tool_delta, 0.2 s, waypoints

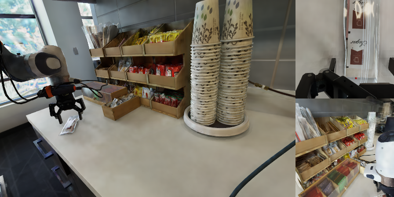R -411 322 603, 3 98 -17, -97 -1 -23, 88. Camera 329, -5 38 92, 99 12 0

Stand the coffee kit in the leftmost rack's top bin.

R502500497500500500500
